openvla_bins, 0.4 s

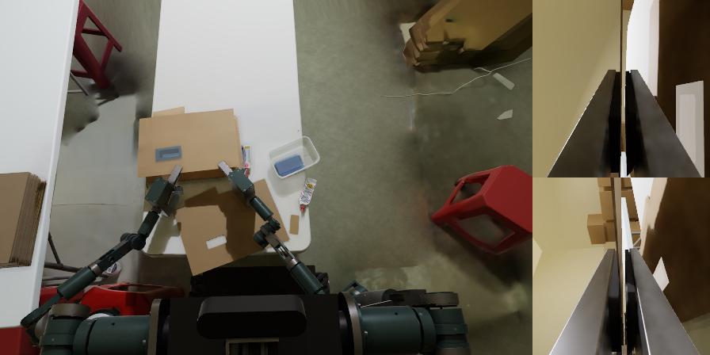R -155 -40 1278, -65 -69 32, 2 40 91, 2. L -314 -26 1276, 38 -85 36, 2 40 92, 2. Camera 1291, 1 -33 -94

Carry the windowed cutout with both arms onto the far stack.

126 125 135 105 137 124 0 127 127 140 105 137 123 0
